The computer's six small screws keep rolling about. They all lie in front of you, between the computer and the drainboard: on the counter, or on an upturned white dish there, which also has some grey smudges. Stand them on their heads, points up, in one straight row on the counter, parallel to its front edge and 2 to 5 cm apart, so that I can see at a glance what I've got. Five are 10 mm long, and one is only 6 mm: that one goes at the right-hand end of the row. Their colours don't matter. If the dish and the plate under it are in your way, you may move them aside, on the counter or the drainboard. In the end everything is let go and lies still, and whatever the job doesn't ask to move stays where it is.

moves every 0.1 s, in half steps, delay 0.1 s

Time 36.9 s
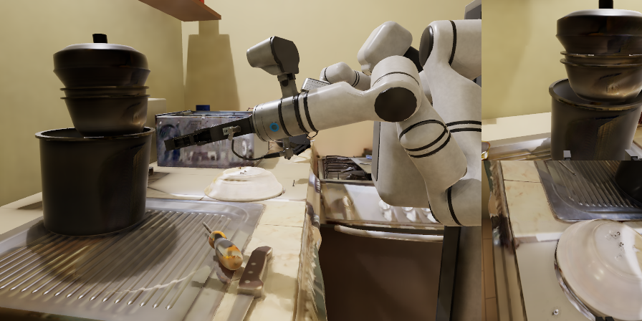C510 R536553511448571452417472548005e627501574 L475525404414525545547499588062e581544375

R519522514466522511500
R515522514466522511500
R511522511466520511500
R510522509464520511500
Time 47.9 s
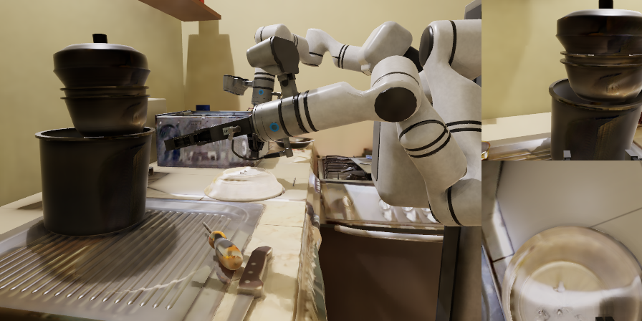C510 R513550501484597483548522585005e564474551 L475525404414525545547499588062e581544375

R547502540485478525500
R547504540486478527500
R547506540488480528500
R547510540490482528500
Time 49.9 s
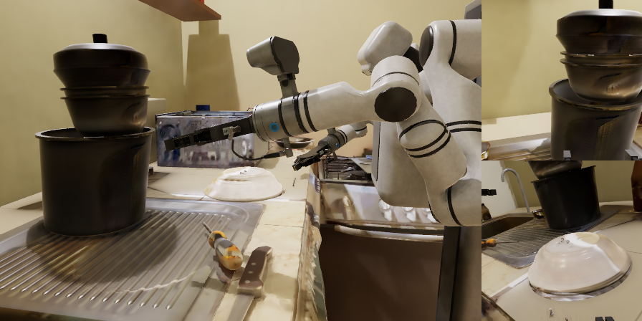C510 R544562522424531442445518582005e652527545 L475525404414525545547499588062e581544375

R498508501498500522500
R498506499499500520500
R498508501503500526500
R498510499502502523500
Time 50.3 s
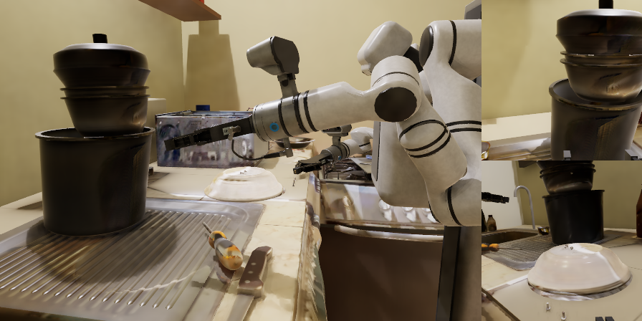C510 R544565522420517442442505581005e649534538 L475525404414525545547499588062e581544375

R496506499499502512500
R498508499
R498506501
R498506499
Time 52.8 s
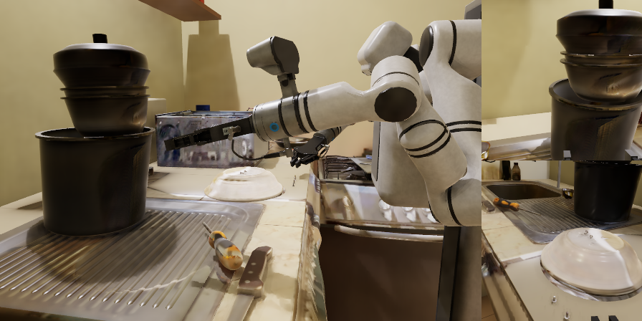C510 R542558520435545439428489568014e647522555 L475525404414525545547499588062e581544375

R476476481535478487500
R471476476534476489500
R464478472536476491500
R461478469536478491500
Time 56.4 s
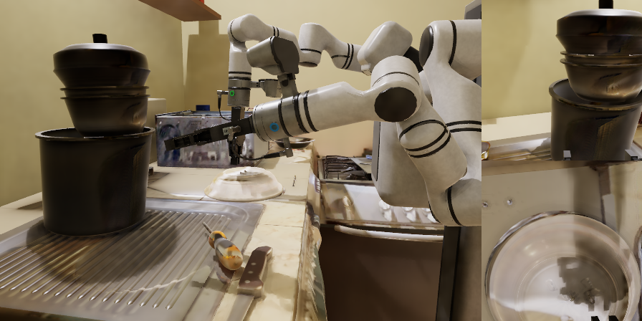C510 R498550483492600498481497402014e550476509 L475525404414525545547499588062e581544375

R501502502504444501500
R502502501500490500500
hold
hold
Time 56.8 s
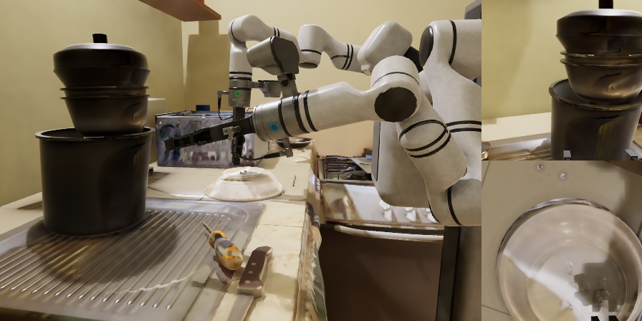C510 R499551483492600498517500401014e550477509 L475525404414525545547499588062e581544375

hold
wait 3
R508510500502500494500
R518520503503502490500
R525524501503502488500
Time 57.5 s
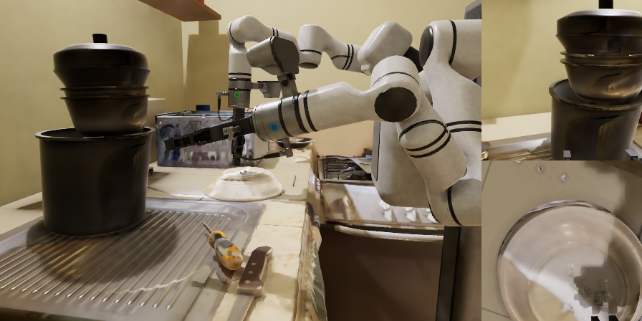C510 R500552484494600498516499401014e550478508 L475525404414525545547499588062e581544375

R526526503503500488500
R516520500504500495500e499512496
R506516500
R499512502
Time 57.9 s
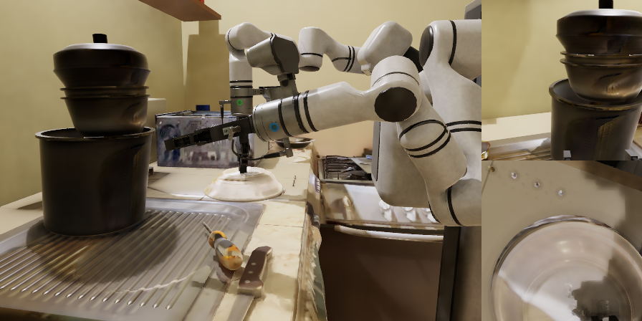C510 R504556484500600500515500401014e550480505 L475525404414525545547499588062e581544375

R498508501
R499504502
R499502502
R499502502500500500492
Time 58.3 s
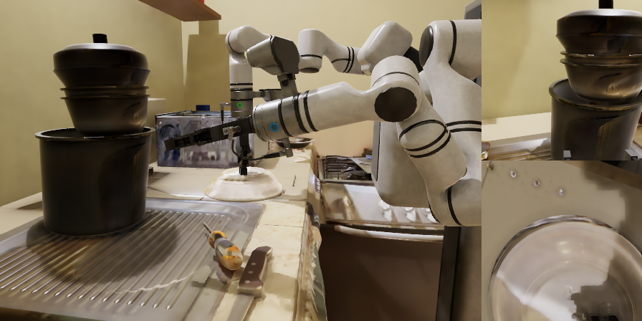C510 R504557484500600500515500401013e550481506 L475525404414525545547499588062e581544375

R499502502500500500492
hold
hold
hold
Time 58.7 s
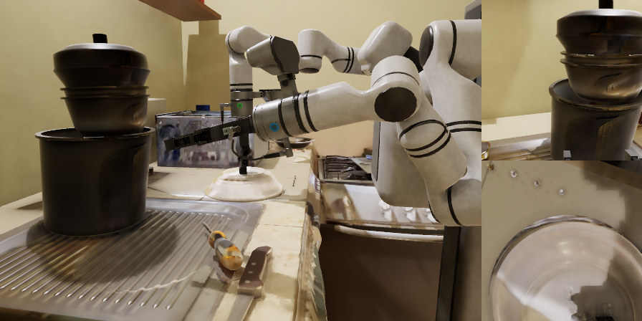C510 R504558484500600500515500401005e550480506 L475525404414525545547499588062e581544375

hold
R499494502500500500506
R499486502
R480466497498500508500
R463452492495500517500
R472466495496500514500e500486523
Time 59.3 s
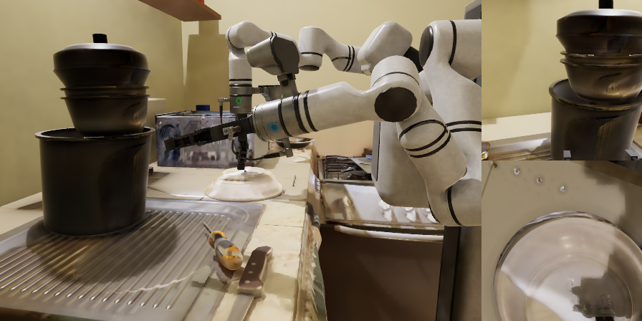C510 R501553484496600499515500401005e550479506 L475525404414525545547499588062e581544375

R491490502
hold
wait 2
R501500498496546499500
R501500498492594498500
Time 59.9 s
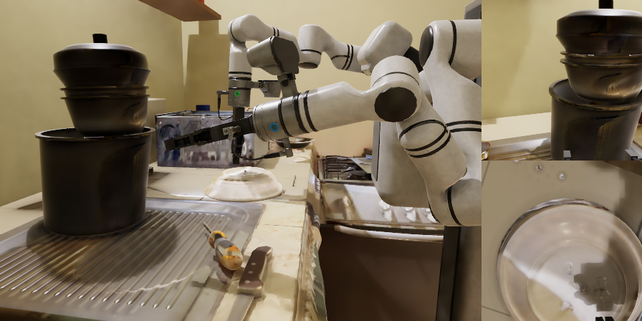C510 R499551484492600498507499400005e550477509 L475525404414525545547499588062e581544375

R500500500492604498500
R499500502492604498500
R500500500492604498500
R500500500492604498500
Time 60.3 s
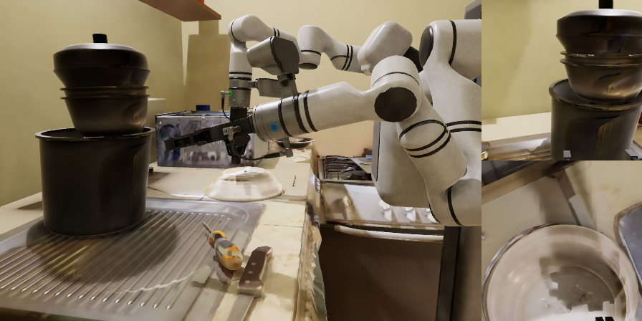C510 R499551483493600498434494425005e550478510 L475525404414525545547499588062e581544375

R498500499492604498500
R498500501492604498500
R519496520481564501500
R543494539471524509500
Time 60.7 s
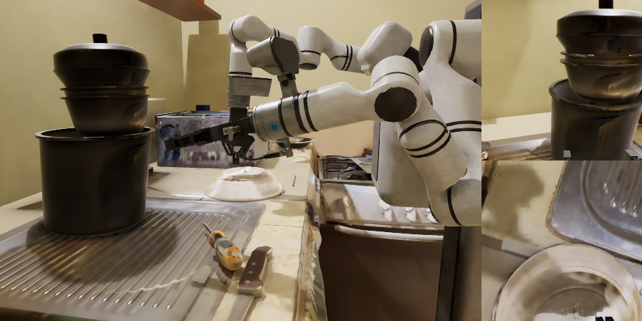C510 R499550483492600496401492491005e551479514 L475525404414525545547499588062e581544375

R552496568469518508500e537564682
R553500571471518507500e555564648
R540504552482512504500
R539504546482512504500
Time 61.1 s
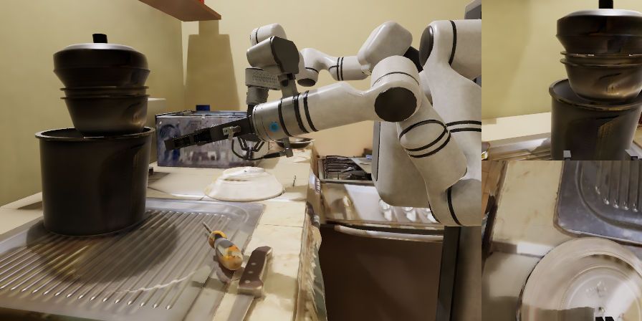C510 R509549493485596478401486506005e558490544 L475525404414525545547499588062e581544375

R546500546476514506500
R545504549479512502500
R545506549479514501500
R549504549474516503500
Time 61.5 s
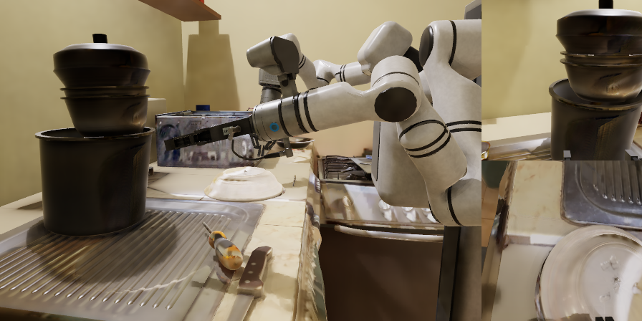C510 R517549501480591464403485517005e571497560 L475525404414525545547499588062e581544375

R543508547481514503500
R546512546479514502500
R549510547474516503500
R543514541479514501500
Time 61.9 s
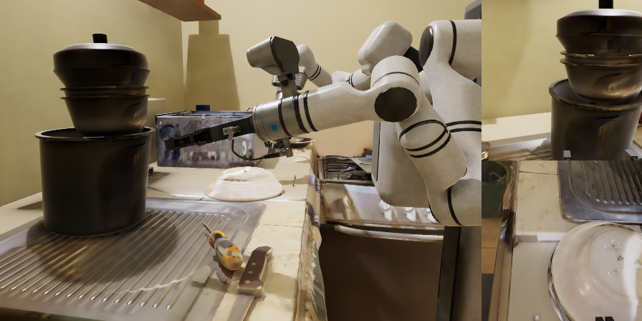C510 R525549509472583452405484528005e590505570 L475525404414525545547499588062e581544375

R541514538479514502500
R547514542471518507500
R537516531479514501500
R532516525479516501500
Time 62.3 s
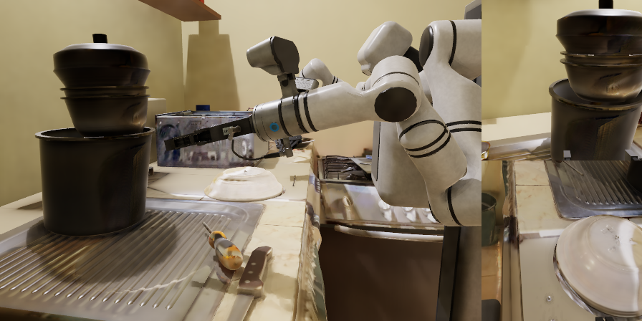C510 R534552518464573442409487540005e612514571 L475525404414525545547499588062e581544375

R535514532473518509500
R541526538467524508500
R537526531466526509500
R529524524468526512500
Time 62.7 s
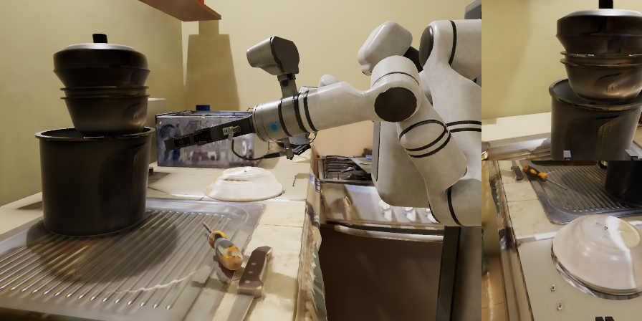C510 R540555525452559436416489553005e628523564 L475525404414525545547499588062e581544375

R524526519467526514500
R517526515469524516500
R514526510469524516500
R507524506471524517500
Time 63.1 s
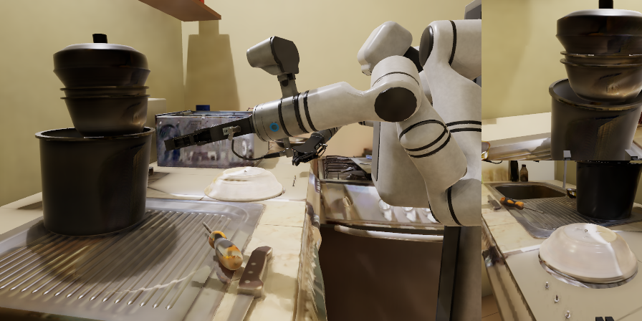C510 R544560529435539435427492568005e639532550 L475525404414525545547499588062e581544375

R503522503472522517500
R502512499480514511500
R501508498481510509500
R498508499482510514500
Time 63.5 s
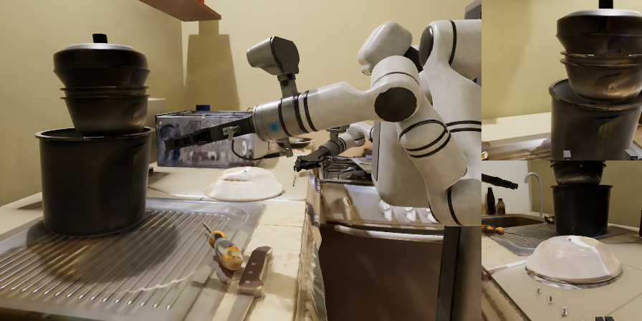C510 R545564530424522439437497578005e641538540 L475525404414525545547499588062e581544375

R499510498482512514500
R499504498487508509500
R499504498495502503500
R498506499
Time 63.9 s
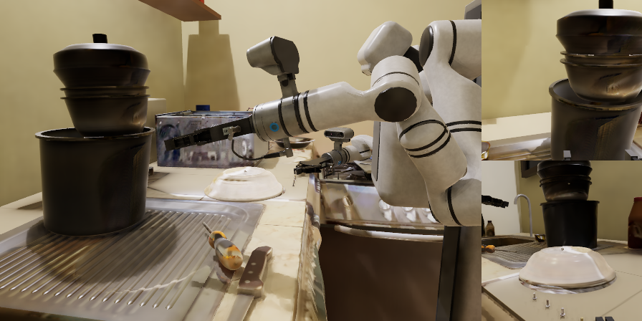C510 R545566530419511443442500582005e640541535 L475525404414525545547499588062e581544375

R499506498
R501506498
R501506498
R499504498
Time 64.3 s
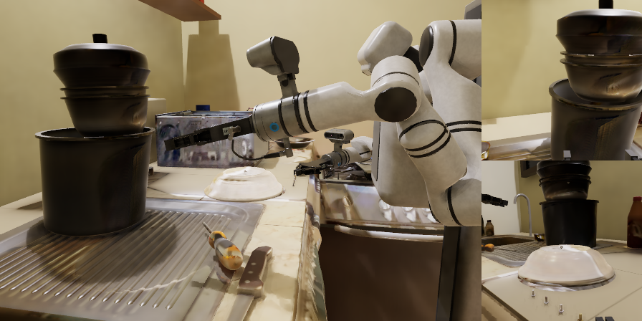C510 R545568530419511443442500582005e639541536 L475525404414525545547499588062e581544375

R499500496
hold
hold
hold
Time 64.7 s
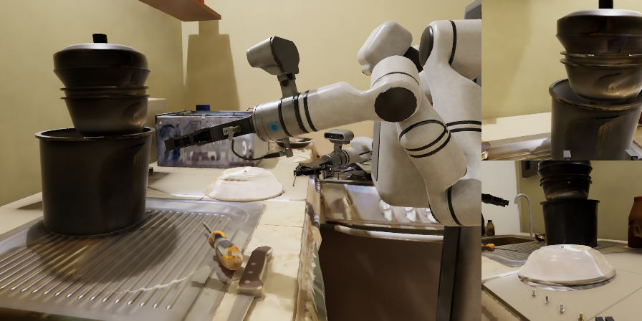C510 R545568530419511442442499581005e639541536 L475525404414525545547499588062e581544375

hold
R500500500498500499514
R500500500498500499511
R500500500500500500507
hold
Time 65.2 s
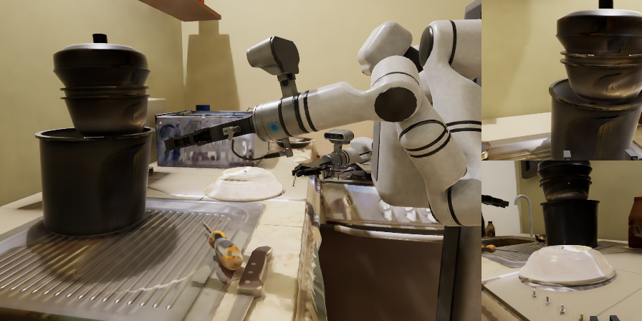C510 R545568530419511442442500581016e639541536 L475525404414525545547499588062e581544375

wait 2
R502492501
R503482503
R503478503514496495500
R501478502528490489500
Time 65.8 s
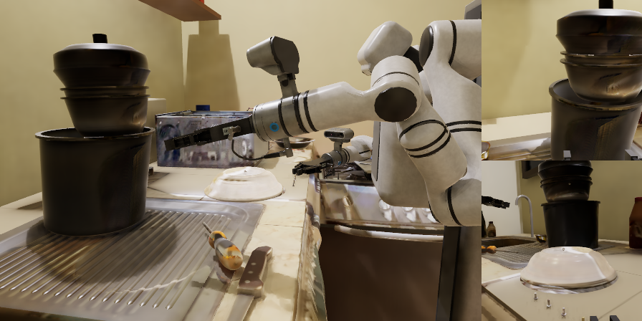C510 R545566530420512442441500581016e640541536 L475525404414525545547499588062e581544375

R502478501535484487500
R500478500537482487500
R497478497536482489500
R493476494534480489500
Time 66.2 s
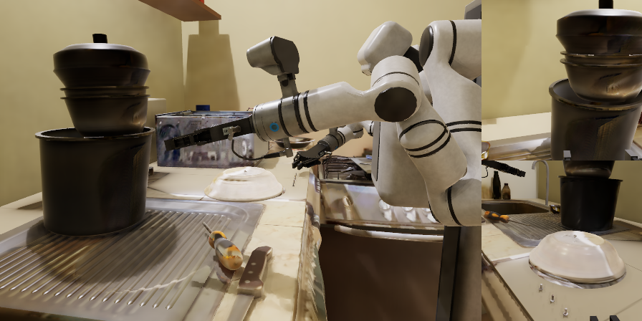C510 R545562529428533439433489573016e643535543 L475525404414525545547499588062e581544375

R488476491534478489500
R485474488536478491500
R482476481534478491500
R479476478534476491500
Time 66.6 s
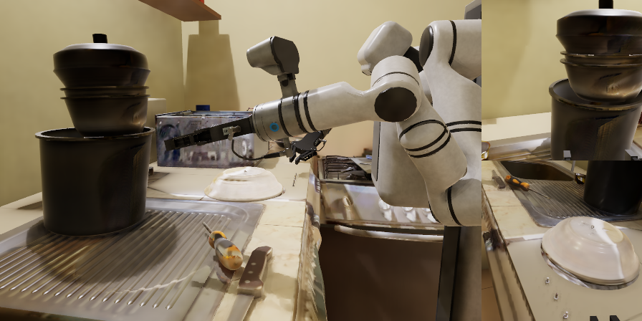C510 R543557527441553440422480559016e638528555 L475525404414525545547499588062e581544375

R472478474536474491500
R469478471535474493500
R464478465533474492500
R461480462533474492500
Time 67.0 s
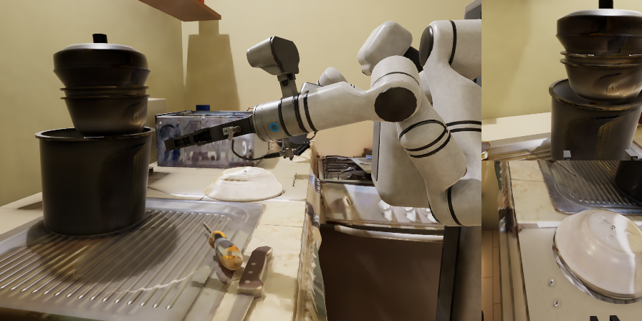C510 R537554521455571445412476541016e622518568 L475525404414525545547499588062e581544375

R453482458535472495500
R449482457533472494500
R446482454531474494500
R445484452530476496500
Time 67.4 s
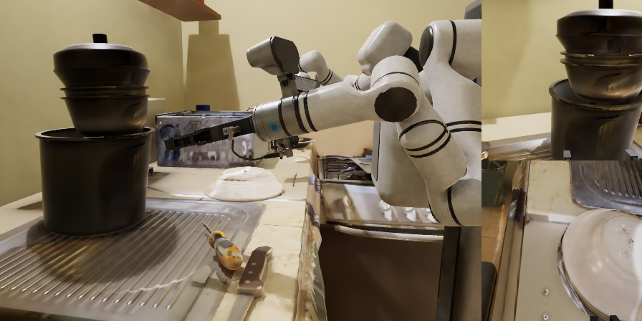C510 R529552513469585456405475519016e597506571 L475525404414525545547499588062e581544375

R464486465519484499500
R464490463518484496500
R457498459525480492500
R464490459518482496500
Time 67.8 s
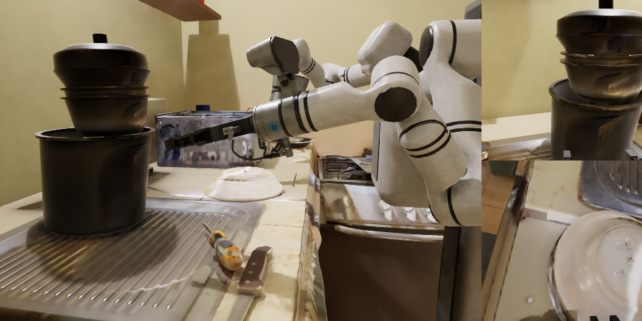C510 R520551506478592468403478503016e576497564 L475525404414525545547499588062e581544375

R466492458518484496500
R458500457523480492500
R466494458516482494500
R471496461514486494500
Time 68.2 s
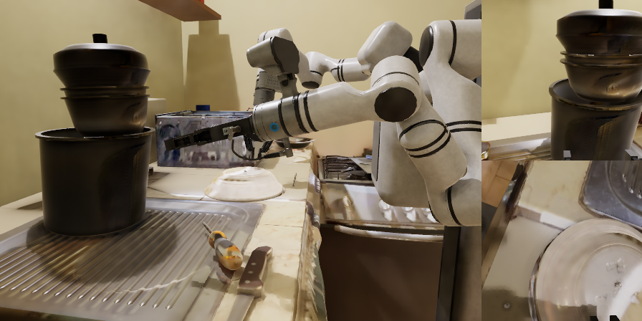C510 R512550498485597479402482488016e561490549 L475525404414525545547499588062e581544375

R471502469519486493500
R473500464516486494500
R485498473509490496500
R487500480509492496500
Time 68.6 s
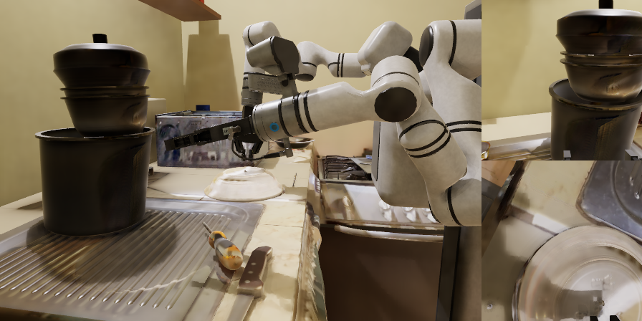C510 R506550493490599489403488477016e553484534 L475525404414525545547499588062e581544375

R488502484510490494500
R491500481508492494500
R494500486507494496500
R493500488505494497500
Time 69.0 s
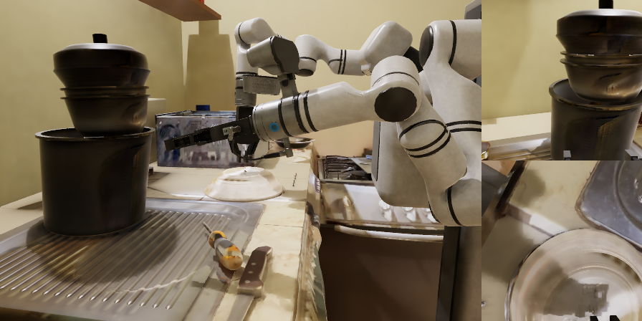C510 R503550490494600494405492471016e551481523 L475525404414525545547499588062e581544375

R494500490505496497500
R494500490505496497500
R495500488505494497500
R496500491505496497500
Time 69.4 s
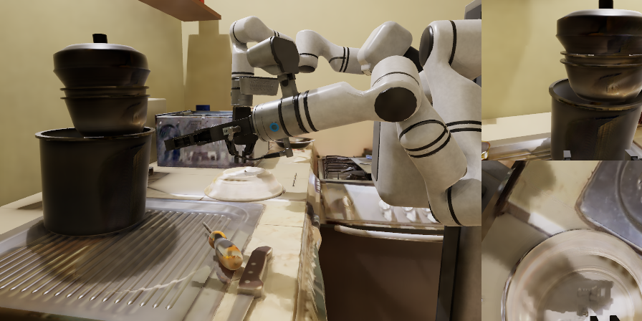C510 R502551488496600498406495468016e550479516 L475525404414525545547499588062e581544375

R498500493504452499500
R500500494504406501500
R503500497502396501500
R503500497502394499500
